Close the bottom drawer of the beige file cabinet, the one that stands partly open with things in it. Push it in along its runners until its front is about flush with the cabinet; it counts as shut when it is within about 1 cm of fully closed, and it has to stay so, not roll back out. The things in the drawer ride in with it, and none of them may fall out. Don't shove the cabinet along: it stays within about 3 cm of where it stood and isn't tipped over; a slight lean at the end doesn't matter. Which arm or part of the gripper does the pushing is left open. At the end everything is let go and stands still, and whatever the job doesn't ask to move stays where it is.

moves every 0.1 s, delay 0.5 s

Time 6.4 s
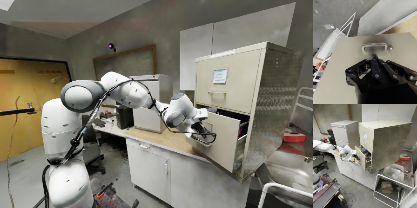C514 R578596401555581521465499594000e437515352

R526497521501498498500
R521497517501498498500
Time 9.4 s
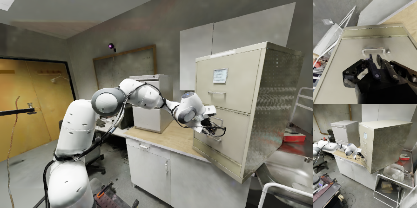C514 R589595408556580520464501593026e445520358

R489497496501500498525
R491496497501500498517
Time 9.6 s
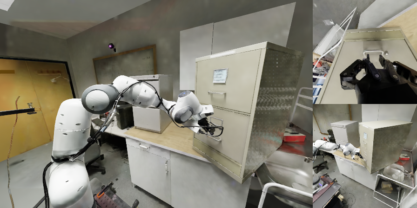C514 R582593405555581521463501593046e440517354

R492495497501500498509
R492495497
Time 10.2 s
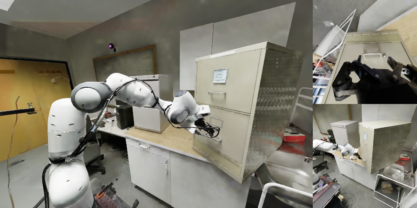C514 R579593404556580521463501593083e437515352

R502501501
R502502501
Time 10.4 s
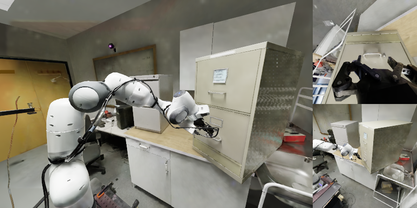C514 R578592403556580522463500593083e436514351

R503501501
R503501501
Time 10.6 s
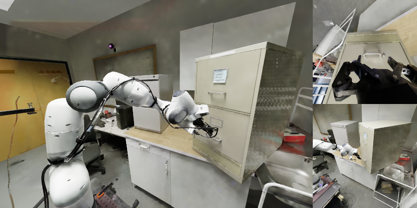C514 R577591403556580522463500593083e435514351

R503501501
R503501501
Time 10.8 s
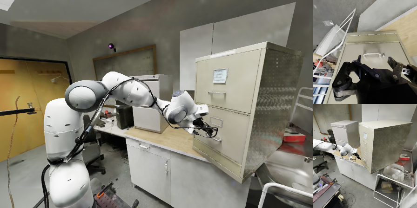C514 R577591403556580522463500593083e435514350

R503501501
R503501501
R503501501
R503501501
R503500501
R502499501
R502499501
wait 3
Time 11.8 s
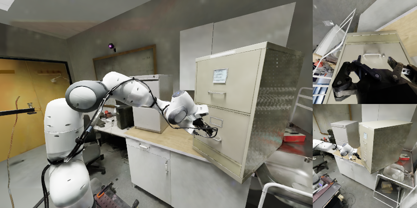C514 R577592403556580522463500593083e435514351

hold
hold
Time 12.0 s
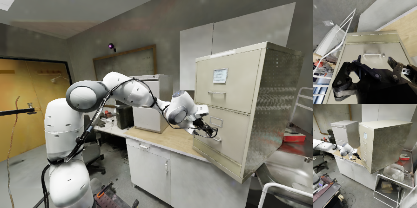C514 R577592403556580522463500593083e435514351

hold
hold
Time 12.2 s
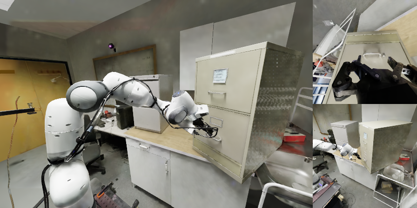C514 R577591403556580522463500593083e435514351

hold
hold
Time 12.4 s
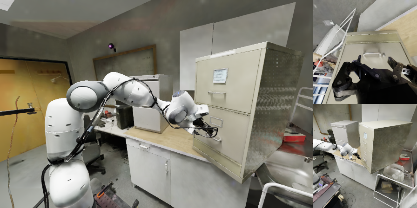C514 R578591403556580522463500593083e435514351

hold
hold
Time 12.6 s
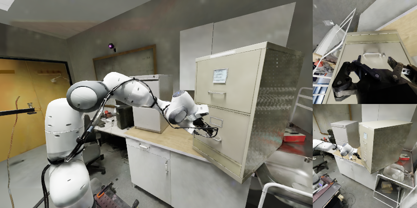C514 R578591403556580522463500593083e435514351

hold
hold
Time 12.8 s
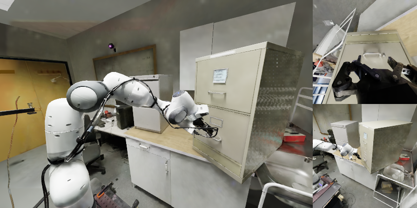C514 R578591403556580522463500593083e435514351

hold
hold
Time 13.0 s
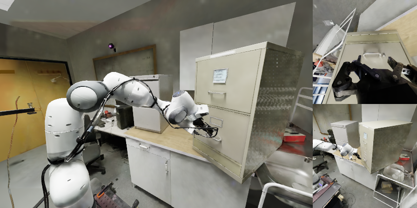C514 R578591403556580522463500593083e435514351

done
